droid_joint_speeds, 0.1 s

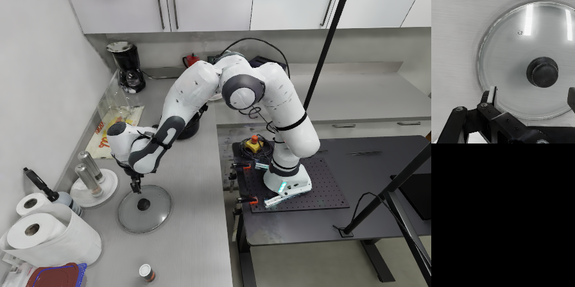R joints 3 33 -2 -106 0 138 -1, 641 22 139, -2 0 -100, -8 100 0, 80. Camera 347 608 983, -5 -70 -72, -100 7 0

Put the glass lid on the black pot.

[0.04, 0.01, 0.01, 0.00, -0.02, 0.01, 0.04, 0.04]
